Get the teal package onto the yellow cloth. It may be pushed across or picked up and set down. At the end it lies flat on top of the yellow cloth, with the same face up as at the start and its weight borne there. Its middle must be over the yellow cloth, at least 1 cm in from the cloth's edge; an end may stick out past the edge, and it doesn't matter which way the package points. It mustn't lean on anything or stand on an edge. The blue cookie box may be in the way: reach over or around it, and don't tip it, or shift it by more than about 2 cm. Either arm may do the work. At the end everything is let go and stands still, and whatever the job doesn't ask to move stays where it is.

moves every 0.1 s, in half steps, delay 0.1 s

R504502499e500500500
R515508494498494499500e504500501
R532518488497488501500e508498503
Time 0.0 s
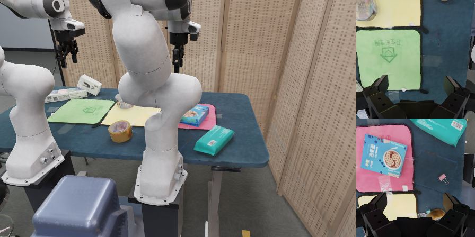C530 R503584500500600501484500401085e483499383 L376585522499600499487498401085e360498406

R552532477496478501500e513498504
R571546465493470502500e518496504
R581562454490462503500e521496505
R586574445490456505500e524496504
R589584437492450506500e526498505
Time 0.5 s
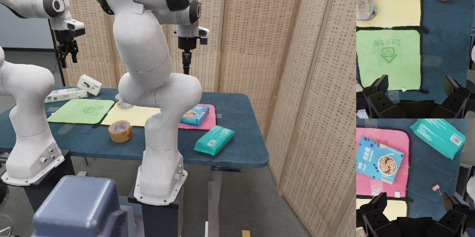C530 R515591494499600495502495400085e486499384 L376585522499600499487498401085e360498406

R586590428491446508500e527498503
R580596419490442509500e527500501
R569598414492438512500e526502498
R560600410492436516500e526502498
R546600408494436519500e525502496
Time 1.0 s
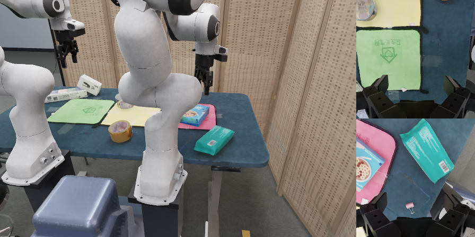C530 R530606480495599486537489408085e491498385 L376585522499600499487498401085e360498406

R536596407495436520500e523504495
R524592411497438520500e519504494
R514584416499442521500e517504493
R505576423502446520500e515504492
R499568434502452518500e511504491
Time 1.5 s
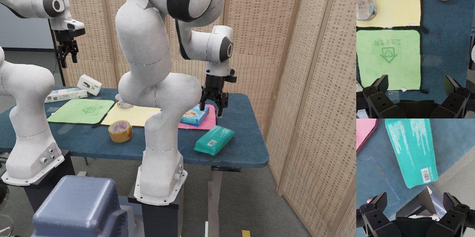C530 R536622463488597479569493428085e496499385 L376585522499600499487498401085e360498406

R496558444503458516500e509504492
R493546458504466512500e506504494
R493532470504476508500e502502494
R495522484504486506500e499502496
R497514490504492501500
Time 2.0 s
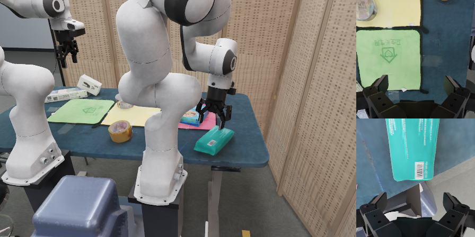C530 R535629456485596477581499442085e498499384 L376585522499600499487498401085e360498406

R497512495504494501500
R497510495
R497510495
R497510495
R497510495
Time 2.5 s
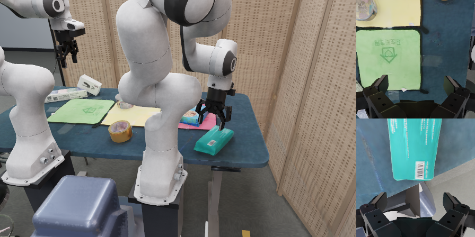C530 R535629456485596477583500444085e498499384 L376585522499600499487498401085e360498406

R499506496
hold
hold
hold
hold
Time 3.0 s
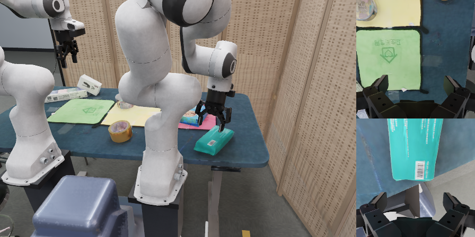C530 R535630455485596478583500444085e498499384 L376585522499600499487498401085e360498406

R484514480492500506483
R470528458484502511483
R469530456482502511487
R465540448479502512478
R464548445477500513483
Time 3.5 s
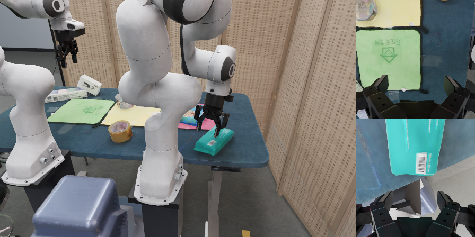C530 R531635450480594472582501443065e499498388 L376585522499600499487498401085e360498406

R467548449478500514486
R475564462482500511490
R481578475485500508495
R489568484485500506500
R501570490487498502500
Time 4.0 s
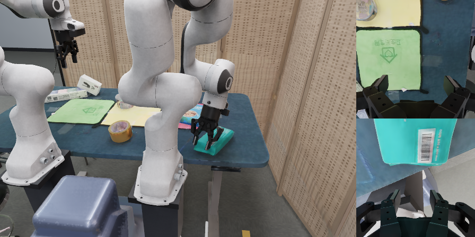C530 R525646443473590467582504443046e503494403 L376585522499600499487498401085e360498406

R511572498491498497500e514494714
R525554508496498494500e504500668
R533534509495496490500
R538516517498496489500
R537504529504500489500
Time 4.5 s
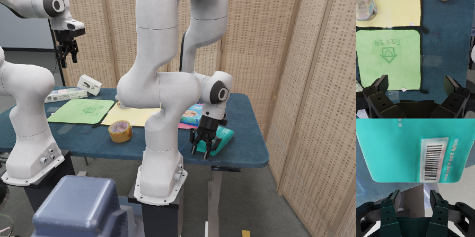C530 R526655443475591466583501444046e506493425 L376585522499600499487498401085e360498406

R532500536508500490500
R530498537510500491500
R530496542511500491500
R533496547514500490500
R540496558517498487500
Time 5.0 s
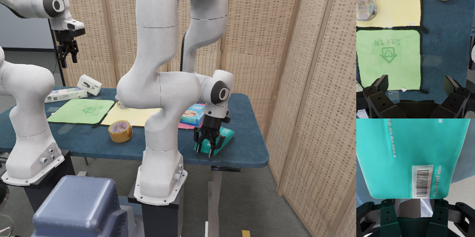C530 R531655448480594472582500443046e506493428 L376585522499600499487498401085e360498406

R546496569520498484500
R557494581525496481500
R564494585528494480500
R572496586529490478500
R577498585529486478500
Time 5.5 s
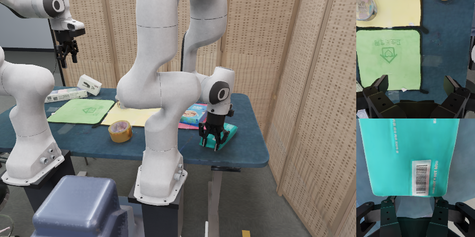C530 R540654460490599491583503445046e505493431 L376585522499600499487498401085e360498406

R579500584527482475500
R581502585527478475500
R584504588527476475500e512530597
R586504595530472479500e530534586
R584506607526472486500e536534575
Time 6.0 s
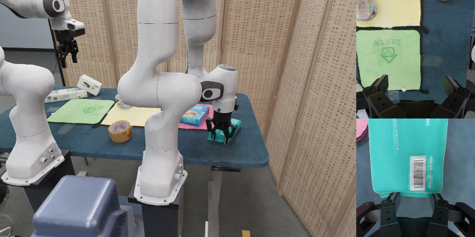C530 R552653470503600506588500453046e504496442 L376585522499600499487498401085e360498406

R580508618522470491500e540534568
R575510627515472494500
R563512627508476501500
R544514625505480504500
R534514623504482508500
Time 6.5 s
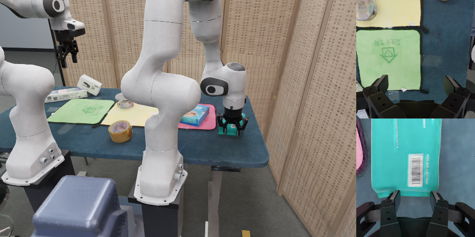C530 R567653486509599515595496468046e508500451 L376585522499600499487498401085e360498406

R528514623504488508500
R525514625502490507500
R520512629502494507500
R513512631500496506500
R508512633500500506500
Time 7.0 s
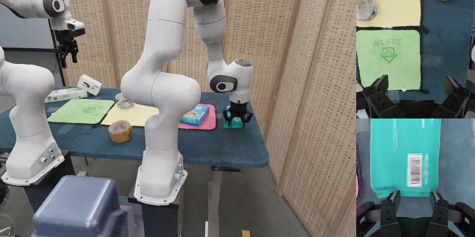C530 R575653502507598517597497476046e511504458 L376585522499600499487498401085e360498406

R503514634500502506500
R499514635499504508500
R497514634499506508500
R497512634500506506500
R495512633500508506500
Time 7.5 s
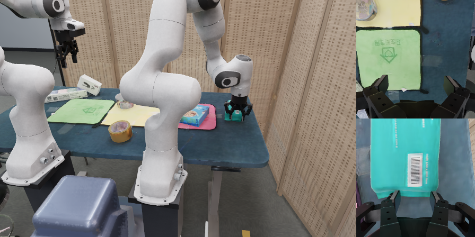C530 R579653520507598517597498475046e510510467 L376585522499600499487498401085e360498406

R493512626500508506500
R491512619498508506500
R483506581498510506500
R474500546498512506500
R466478518497524508500
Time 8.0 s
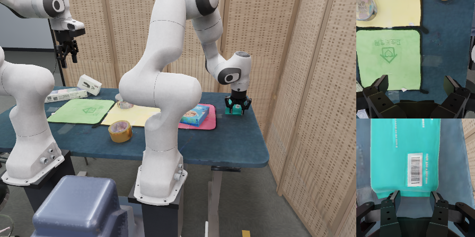C530 R582653534508598517596497470046e509514473 L376585522499600499487498401085e360498406

R462458506499534508500
R459444507499544508500
R454436512499548510500
R453444520496552513512
R456458525492552516512
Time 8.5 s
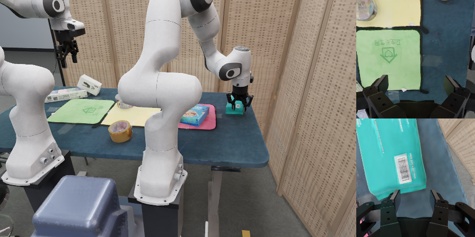C530 R584645532512598513585497447049e504513473 L376585522499600499487498401085e360498406

R463472530490554518515e473500506
R473480537490554518507e482510517
R483484545490554516512
R490486547490554516506
R495492551489552515508
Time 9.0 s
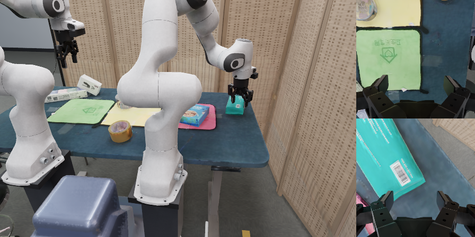C530 R584640534506600506563501422070e502512473 L376585522499600499487498401085e360498406

R496496556489552515500
R499498559489552515508
R500500561489554515500
R502500564492554516505
R505502567494554517500
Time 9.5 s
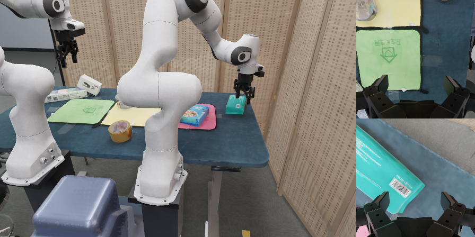C530 R589637538500600500535500406079e504518478 L376585522499600499487498401085e360498406

R506502570496554518500
R507502572496554518500
R506502576498554518500
R505502578498552518500
R492506567499536515500
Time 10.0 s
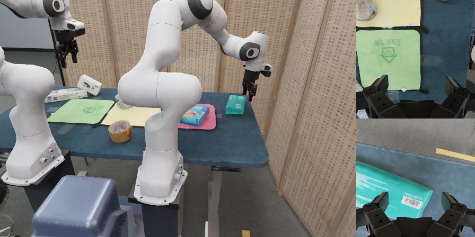C530 R596636544493600500501501400080e509525482 L376585522499600499487498401085e360498406

R488508566499534515505
R485508564501532515505
R482506566501530515500
R478506560502524513500
R474506559502520513500
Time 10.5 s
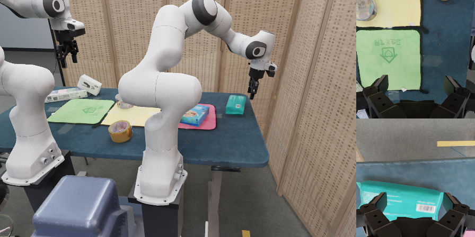C530 R601635548490599503482501402085e514530484 L376585522499600499487498401085e360498406

R470506557502518513500
R470506557502518513500
R470506557502518513500
R470506557502518513500
R467508554502514513500
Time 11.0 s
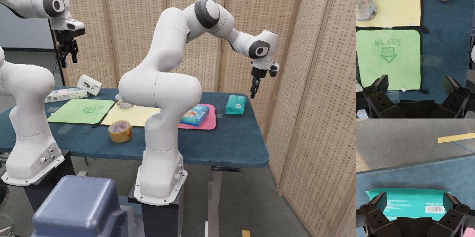C530 R604635550488599504471501404085e516533485 L376585522499600499487498401085e360498406

R462508550502508511500
R457508547502504511500
R453508545502502511500
R454508543502502511500
R454508543502502511500
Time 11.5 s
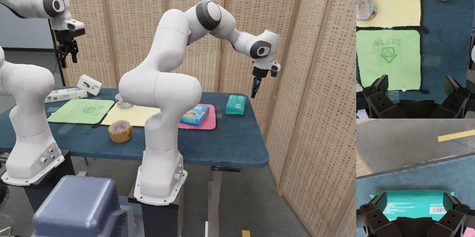C530 R604635552487599505468501405085e517535486 L376585522499600499487498401085e360498406

R462506538501502509500
R475504523
R489502509
hold
hold
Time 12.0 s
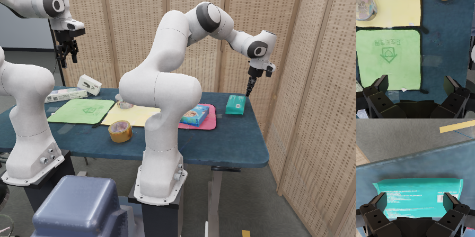C530 R599636557483598506467500405085e517536487 L376585522499600499487498401085e360498406

R501498496
R501498496
R501498496
R501498496
R501498496
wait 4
R496470499506502515500
R496440501509506529500
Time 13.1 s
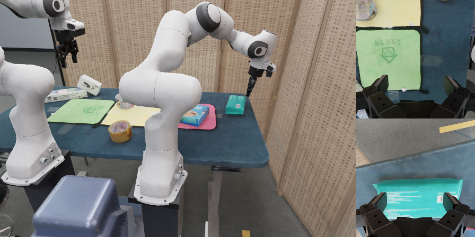C530 R599636556482598506467499406085e519536486 L376585522499600499487498401085e360498406

R499410502516508539500
R507390504521510543500
R506382506526512542500
R503384510528512541500
R498418512520508528500
